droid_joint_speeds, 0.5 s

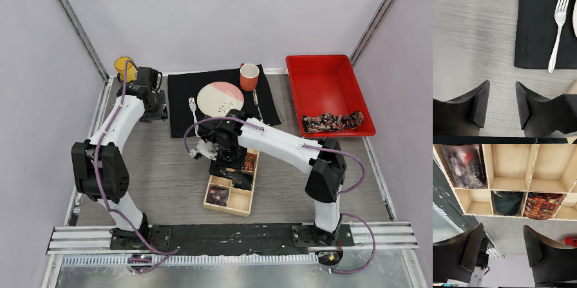R joints 57 112 103 -81 -3 -21, 187 -24 137, -6 4 -100, 98 -21 -7, 64. L joints -8 100 85 -46 -9 -16, 406 265 146, 50 9 -86, 16 -99 0, 40. Camera -138 39 911, 48 1 -87, -2 -100 -2

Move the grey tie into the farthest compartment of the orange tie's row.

[0.25, 0.29, 0.38, -0.07, -0.01, 0.25, 0.47, 0.00, 0.00, 0.00, 0.00, 0.00, 0.00, 0.54]
